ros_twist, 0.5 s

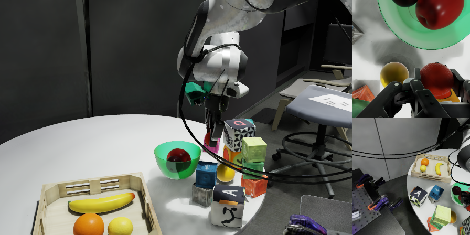R 478 -441 112, 9 -1 -100, 49 -87 5, 45. Camera 234 547 570, 32 -88 -35, -94 -34 0

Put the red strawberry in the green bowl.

twist: {linear: {x: 0.077, y: 0.049, z: 0.016}, angular: {x: 0.01, y: 0.07, z: -0.59}}
gripper: {position: 0.004}
